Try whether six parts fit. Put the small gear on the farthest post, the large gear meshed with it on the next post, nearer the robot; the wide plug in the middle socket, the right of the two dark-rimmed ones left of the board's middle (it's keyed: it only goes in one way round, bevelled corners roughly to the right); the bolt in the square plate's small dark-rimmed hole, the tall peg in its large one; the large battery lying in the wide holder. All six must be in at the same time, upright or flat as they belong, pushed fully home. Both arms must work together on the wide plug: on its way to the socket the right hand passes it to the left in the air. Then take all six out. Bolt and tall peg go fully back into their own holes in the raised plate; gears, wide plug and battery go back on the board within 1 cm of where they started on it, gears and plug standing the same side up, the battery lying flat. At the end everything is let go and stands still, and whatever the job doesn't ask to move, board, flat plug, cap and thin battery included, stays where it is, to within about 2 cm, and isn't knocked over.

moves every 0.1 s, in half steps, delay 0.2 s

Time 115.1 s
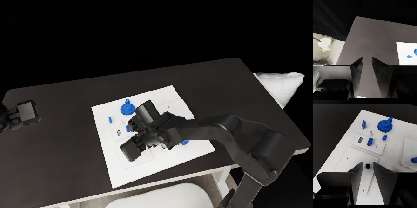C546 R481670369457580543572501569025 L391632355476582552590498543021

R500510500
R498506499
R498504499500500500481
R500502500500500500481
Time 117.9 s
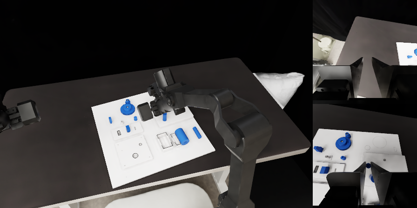C546 R505665410477580556593501537009 L391632355476582552590498543021

R506500508
hold
hold
hold
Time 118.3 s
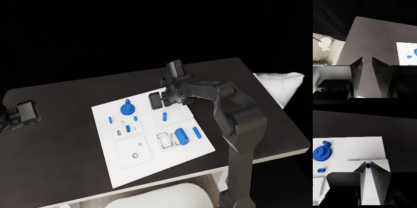C546 R510665415480580557595501532009 L391632355476582552590498543021

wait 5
R498504499
R501508498
R501510498
R501508498
R500506500
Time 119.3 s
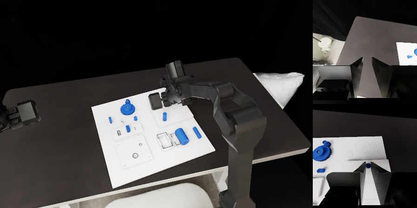C546 R510666415480580557595501532009 L391632355476582552590498543021

R500508500
R501512498497500501500
R501510498
R501508498
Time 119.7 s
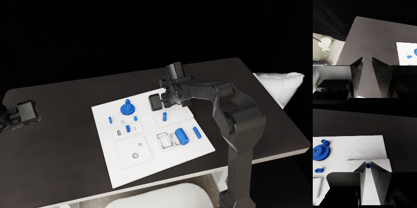C546 R510668415480580557595501532009 L391632355476582552590498543021

R501508498
R500508500
R500508500
R501512498
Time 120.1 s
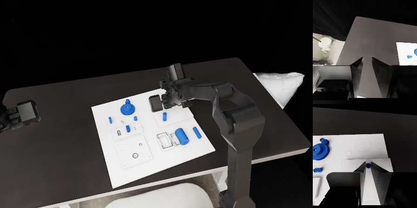C546 R510669415479580557595502532009 L391632355476582552590498543021

R501512498
R500506500
hold
hold
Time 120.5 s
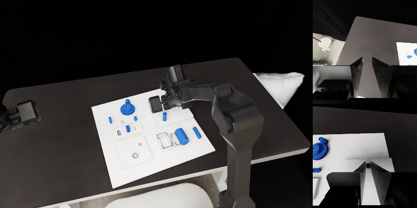C546 R510670415479580557595502532009 L391632355476582552590498543021

hold
R500508500
R500512500
R500512500
R500508500
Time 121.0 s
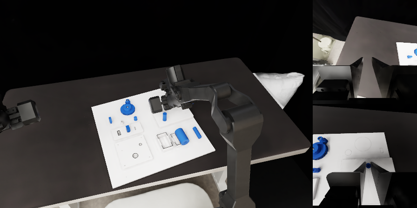C546 R510672415479580556595502532009 L391632355476582552590498543021

R500506500
hold
R500504500498500499514
R500504500498500499514
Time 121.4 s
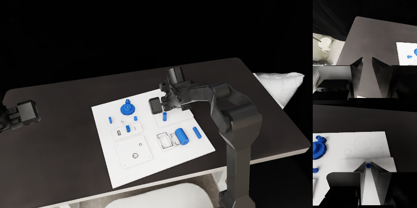C546 R510672415479580557595502532009 L391632355476582552590498543021

R500504500500500500509
hold
hold
hold
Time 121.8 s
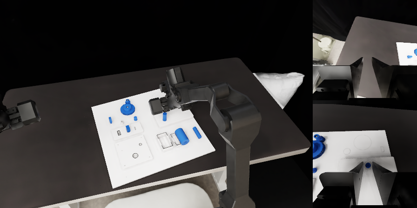C546 R510673415479580556595502532022 L391632355476582552590498543021

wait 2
R500488500500500500506
R501476498500500500506
R500476500
R500476500
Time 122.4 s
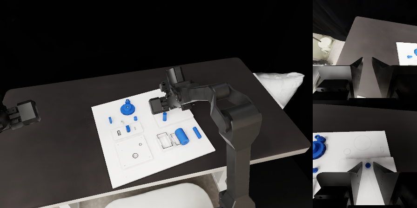C546 R510672415479580556595502532027 L391632355476582552590498543021

R500472500
R500480500
R500494500
hold
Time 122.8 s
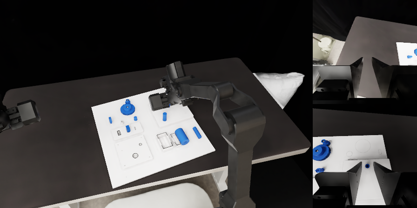C546 R510667415479580556595502532028 L391632355476582552590498543021

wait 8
R487500495
R452504479503500499500
R407506455504498499500
R379508433508498501500
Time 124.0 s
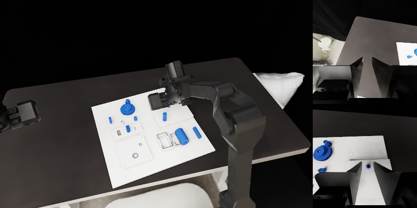C546 R508667414479580556595502532028 L391632355476582552590498543021

R365508413509496503500
R369506402511496506500
R388500402513496506500
R417498416510498508500
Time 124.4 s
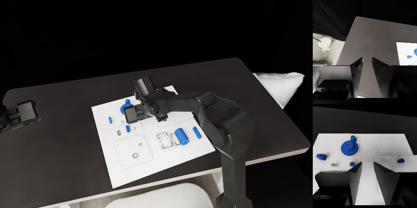C546 R484668400478577560594500535028 L391632355476582552590498543021

R451498447506498506500
R482498479
R497500497
hold
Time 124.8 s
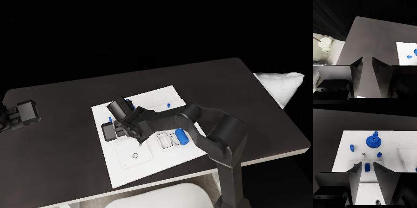C546 R469668385473572564593502537028 L391632355476582552590498543021

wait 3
R500506500
R501512503501502498500
R501516503
R500516500
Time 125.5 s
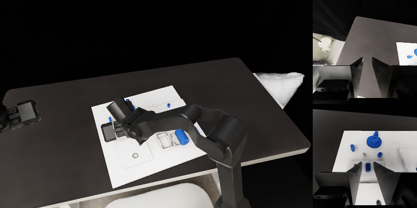C546 R469669386474572564593502536028 L391632355476582552590498543021

R500516500
R500518500
R500512500500500500495
R500508500499500502495
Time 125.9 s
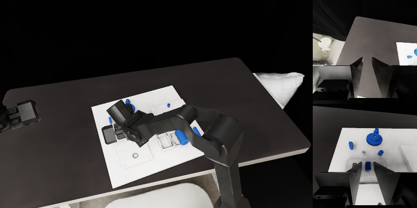C546 R469672386475572565593501536028 L391632355476582552590498543021

R500502500500500500483
R500502500500500500484
R499498502500500500495
hold
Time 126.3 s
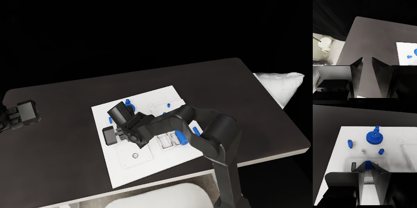C546 R469674386474572565593501536011 L391632355476582552590498543021

hold
hold
R500496500
R500492500
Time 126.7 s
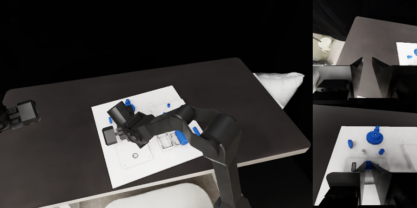C546 R469674386474572564593501536009 L391632355476582552590498543021

R500480500
R500472500
R500480500
R500482500
R502476501
